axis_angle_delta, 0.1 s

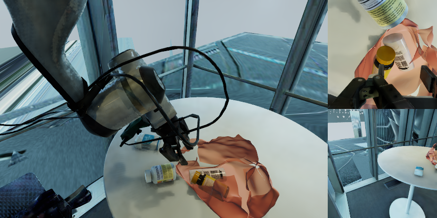R 527 -161 116, 28 -44 -86, 93 34 13, 58. Camera 162 -391 544, 64 56 -53, 67 -75 0

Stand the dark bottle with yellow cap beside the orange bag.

position: -1.6 0.0 0.6; rotation: -0.35 -0.32 -0.88 7.8; gripper: 5.8
